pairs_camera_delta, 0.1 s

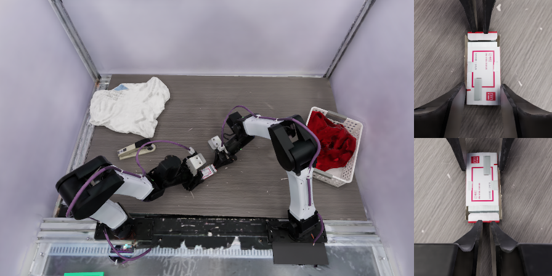R 36 110 1011, -73 64 23, -50 -73 47, 11. L -30 146 989, 75 -12 65, 50 74 -44, 40. Camera 948, -1 -50 -86

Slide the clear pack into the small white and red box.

R: position x=-13 y=+8 z=-8 rotation rx=+0.3 ry=-1.1 rz=-0.1 grip=-1 | L: position x=+0 y=+0 z=+0 rotation rx=+0.1 ry=+0.1 rz=+0.0 grip=-3
